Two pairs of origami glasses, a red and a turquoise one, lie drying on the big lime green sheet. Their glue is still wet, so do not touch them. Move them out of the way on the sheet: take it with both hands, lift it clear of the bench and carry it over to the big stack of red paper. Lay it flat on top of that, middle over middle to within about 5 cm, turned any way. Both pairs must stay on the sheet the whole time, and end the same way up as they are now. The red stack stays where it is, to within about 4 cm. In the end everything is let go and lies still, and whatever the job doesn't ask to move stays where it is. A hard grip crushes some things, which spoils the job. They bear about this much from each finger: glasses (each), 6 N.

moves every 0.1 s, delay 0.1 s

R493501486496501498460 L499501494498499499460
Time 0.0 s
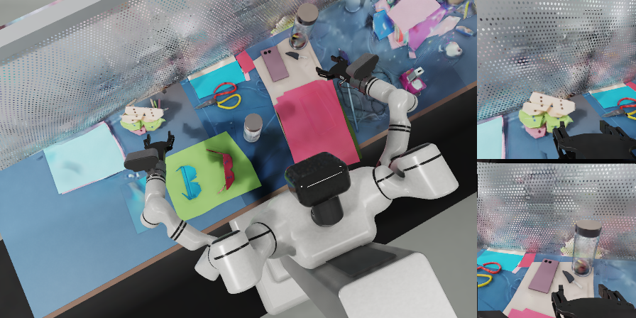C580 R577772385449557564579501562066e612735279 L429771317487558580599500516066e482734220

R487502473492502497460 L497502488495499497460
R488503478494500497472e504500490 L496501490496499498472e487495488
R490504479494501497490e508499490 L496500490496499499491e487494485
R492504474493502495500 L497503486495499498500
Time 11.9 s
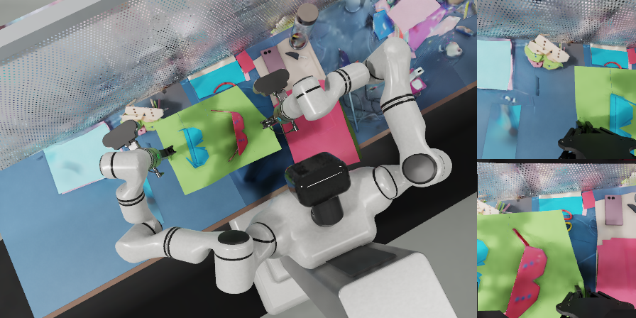C580 R524747320483598510589511544009e584676336 L445747296507597524588483545009e440701237

R532500517500499500492 L534500512
R533500517 L534501512499500500492
R532499517499499500492 L534501512e499491515
R532499516 L534501512499499500492e498487514
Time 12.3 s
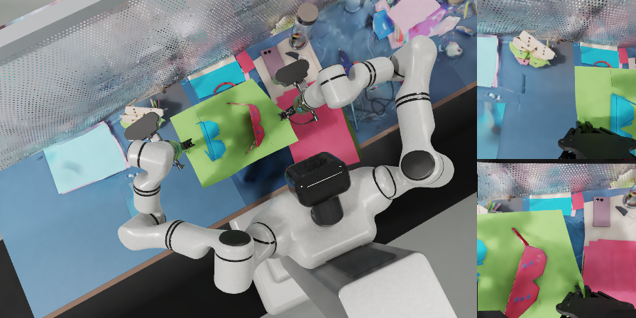C580 R538747327483598509588511547009e600677338 L459747301507597524587482546009e442701244

R531500516500499501492 L532499512
R532500516 L533499512
R532500516 L534500512500500501492e506491523
R532500516500499500492e535504489 L533501511e505487523
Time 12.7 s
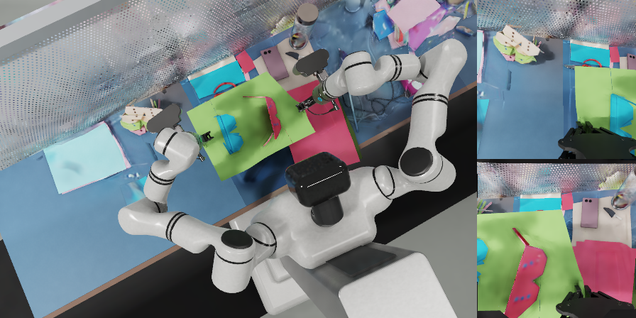C580 R551747334482598509587511548009e616677336 L473747306507597524586482548009e443698252

R531499516e533505488 L532499511500500500492
R533500515 L534500511
R533500516499500500492 L534500512500500501492
R532500517500499500492 L534501511499499501492e516488528
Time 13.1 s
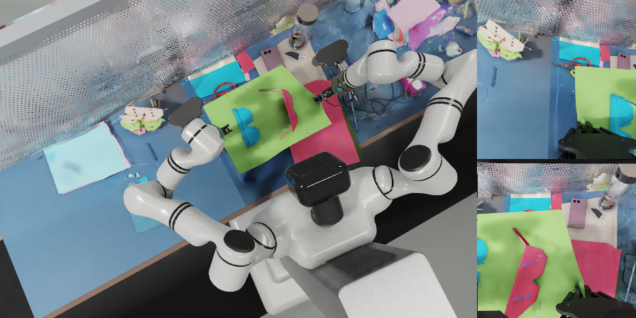C580 R564747341482598508586511550009e629678330 L486747311507597524585482550009e448694262

R532500517 L534501511e517486526
R531500516500500501492 L532499512500500501492
R531500516500500501492 L533500511
R532500517500500500492 L534501511499499501492
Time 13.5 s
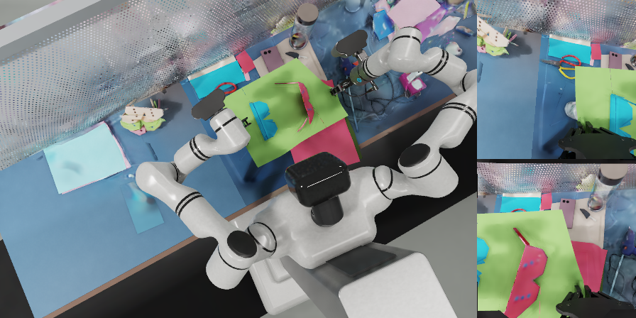C580 R577747347482598508584511552009e640677324 L500747316506597524584482551009e455691273

R531499517500499500492 L534501511
R531499517 L533501511500499501492e526491520
R531500517 L534501511e526490518
R531500517500500500492 L533500511
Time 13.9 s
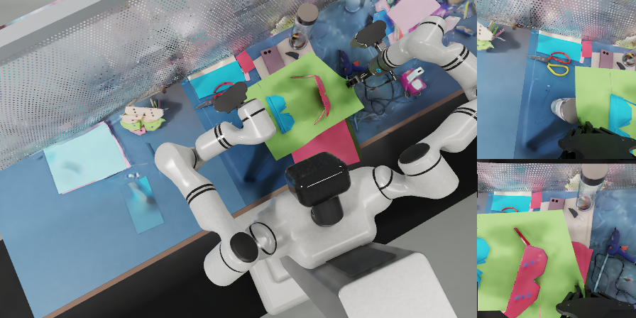C580 R591747354482598507583511554009e647676318 L514747322505597524582482554009e467688281

R531501517500499500492 L533503510499499501492
R531502517e506505493 L534505510
R531503516500499500492e505506494 L533505510500499501492
R527514512 L529515505
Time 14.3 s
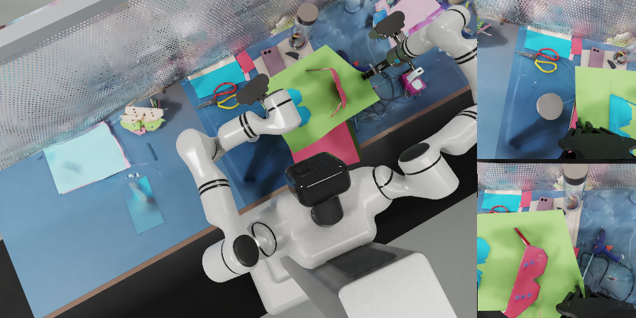C580 R604747361482598507582511556009e650676314 L528747327505597524581482555009e479686287

R524523508 L525524502
R521525506 L522527500
R515528499 L517529493
R510532492 L511533486
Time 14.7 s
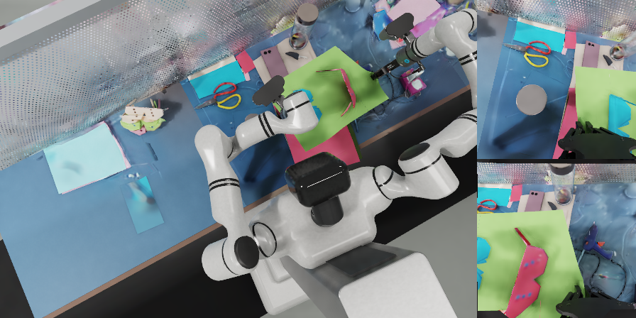C580 R614756363482598506582511556009e651680311 L538756329505597525581482556009e487689288

R508533489 L509534484
R508532489 L509533483
R507532487 L508533482e501511496
R506532486 L507533481e501508496
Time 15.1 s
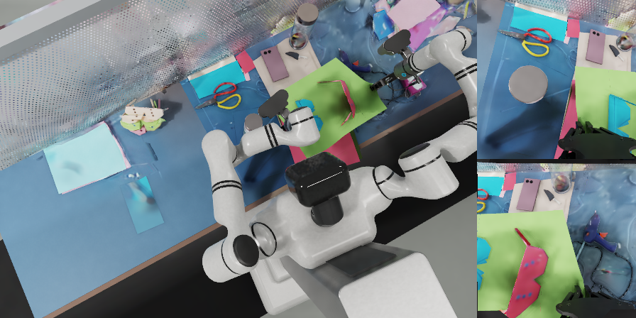C580 R618769358482598506582511556009e654687306 L542769324504597525581482556009e489697286

R505533488 L505533483
R504533490 L505534484
R503533490 L504534484
R501534494e495524488 L502535488e502508496
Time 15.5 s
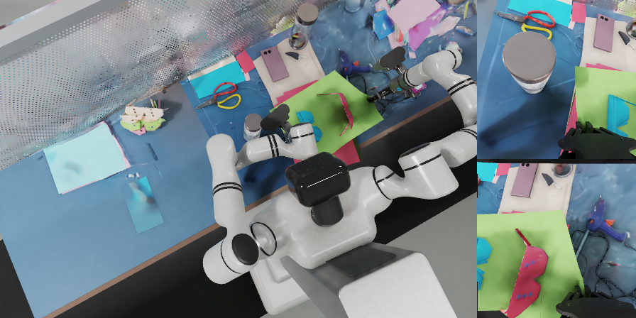C580 R620782353482598506582512556009e655694300 L545782318504597525581482555009e490702284

R499534497e492525492 L499535491e502505497
R496530499 L497531494
R497518501 L498519495
R497515502 L499516496
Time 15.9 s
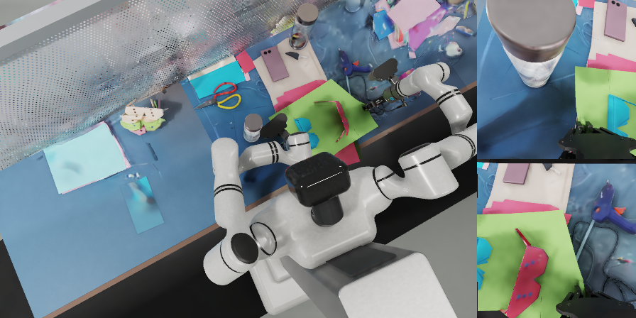C580 R620795350482598506582512556009e652702297 L545795316505597525581482555009e490705282

R498516504 L498518497e503498502
R497515503 L498517496e504496503
R497512504 L498512498
R497509504 L498510497
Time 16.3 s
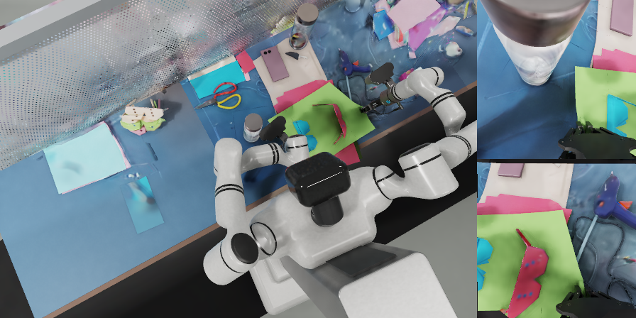C580 R620801350482598505582512556009e650705297 L544801316505597525581482555009e491705282

R498507503 L499509496
R498506503 L499509497e504496503
R498507503 L499508497e505494504
R497507503 L500507499
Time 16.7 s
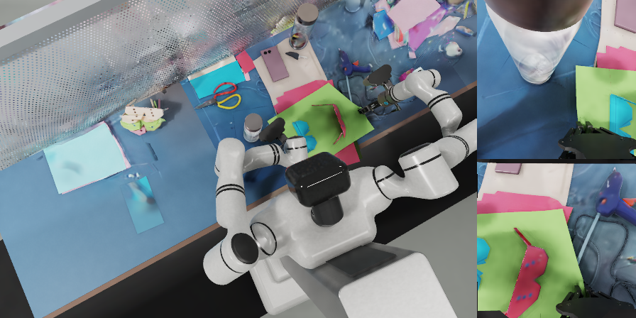C580 R620804350482598506582512556009e649706297 L544804316505597525581482555009e492705282

R497506504 L499507498
R498504503 L499506497
R498501503 L499503497
R498500503 L499502497
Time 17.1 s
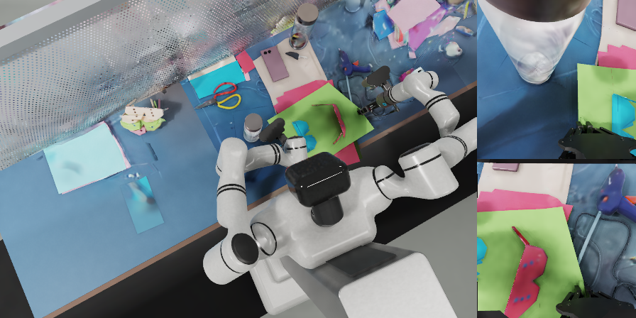C580 R620806350482598506582512555009e648707297 L544806316504597525581482555009e493705282

R498500503 L499502497
R498500503 L499502497
R498500503 L499501497
R498500503 L500501498
R499500502 L500501498
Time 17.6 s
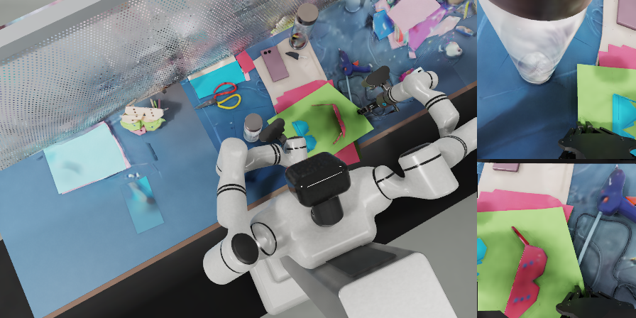C580 R619806350482598506582512556009e648707297 L544806316504597525581482555009e493705282

hold
hold
hold
hold
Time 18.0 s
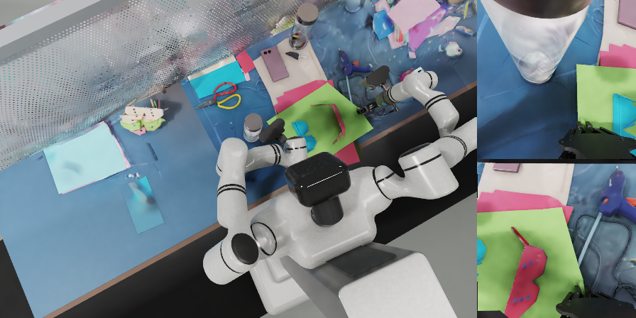C580 R619806351482598506582511556009e648707297 L544806316504597525581483556009e493705282

hold
R500499500501499500514 L501499500500499500514
R500499500501499500512 L500499500500499500512
R502491501500500500509 L499490499500500499509
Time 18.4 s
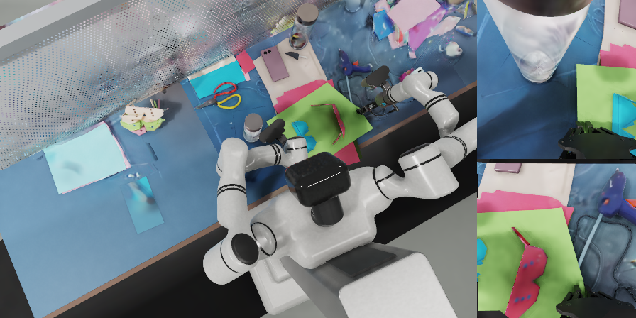C580 R619806351482598507582511557015e649707297 L544806315504597524581483556015e493705282

R503482502 L497482499
R509468506 L489470497
R516459509 L483459493e479474510
R519458512500500500540 L480459494500499501540e478473509
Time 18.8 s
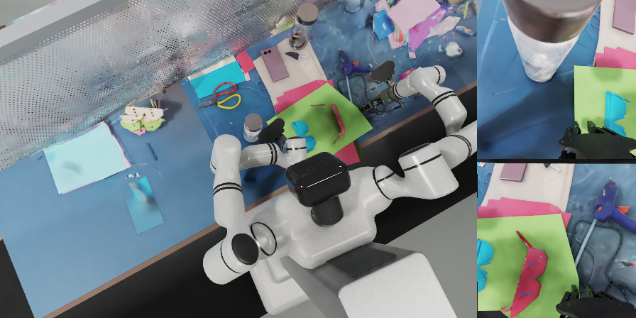C580 R621797352481598507582512556020e651703298 L543797312505597524581482556020e489701284

R518461510500500500540 L480462496501499502540
R510478506500500499533 L488478498501499501532
R504493502500499499514 L495493502501500500514
R500500498500499500505 L499499502500500500505
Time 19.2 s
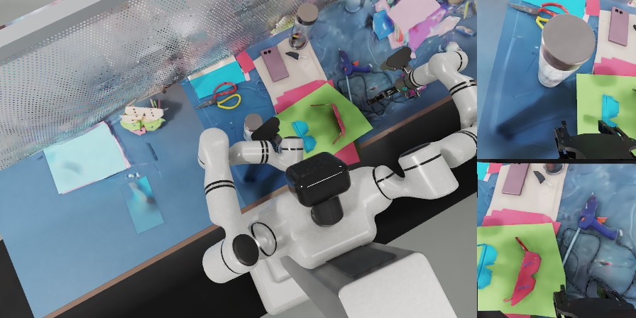C580 R626785356481598507582512556062e654696299 L537785310504597524581483556062e482693286

hold
hold
hold
hold
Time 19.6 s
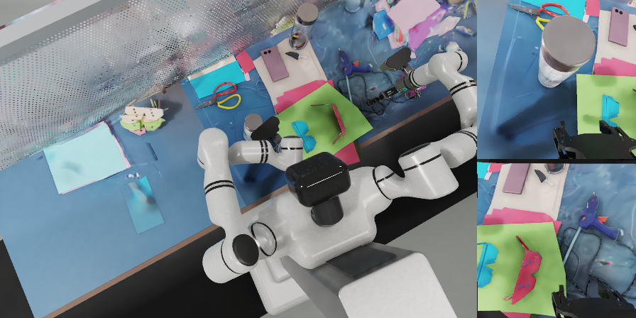C580 R626785356481598507582512557065e654696299 L537785310504597524581483556065e482693286

hold
hold
hold
hold
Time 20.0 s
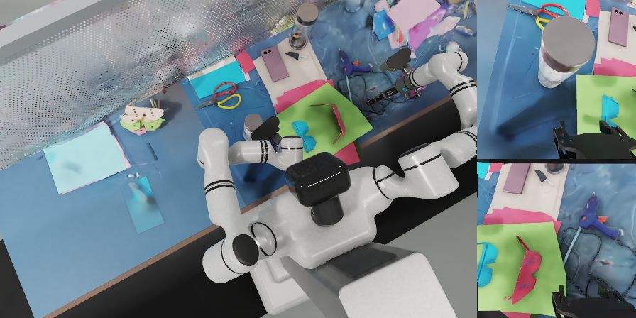C580 R626785356481598507582512557065e654696299 L537785310504597524581483556065e482693286

hold
hold
hold
hold
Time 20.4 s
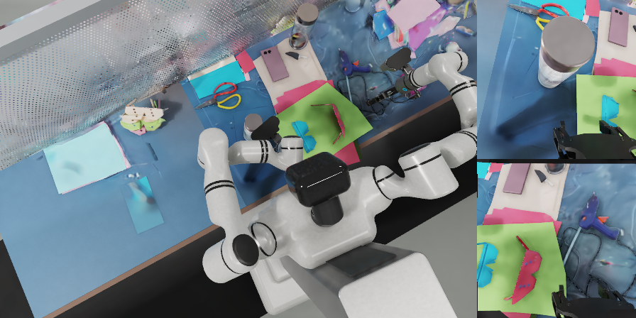C580 R626785356481598507582512557065e654696299 L537785310504597524581483556065e482693286

hold
hold
hold
hold
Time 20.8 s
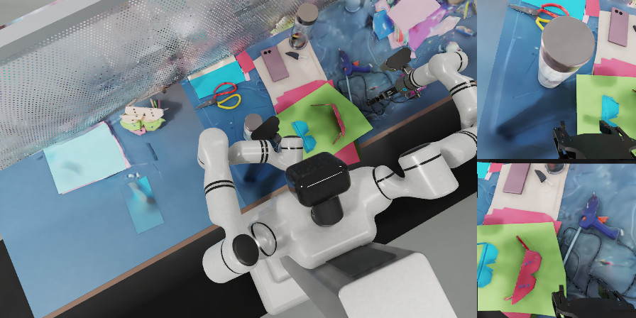C580 R626785356481598507582512557065e654696299 L537785310504597524581483556065e482693286

done
